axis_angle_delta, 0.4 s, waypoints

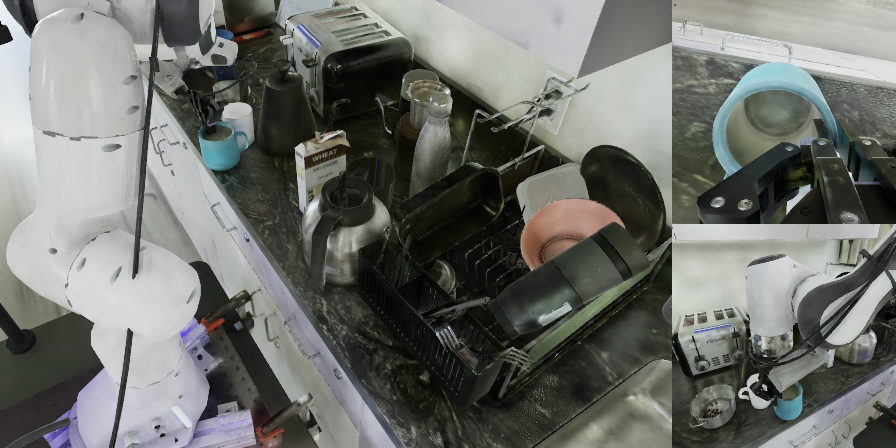R 311 504 77, 0 0 -100, -16 99 0, 13. Camera 21 -498 775, 38 59 -71, 85 -53 0

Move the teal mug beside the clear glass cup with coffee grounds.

position: 0.0 -0.1 1.9; rotation: -0.93 0.33 0.15 0.1; gripper: 0.0
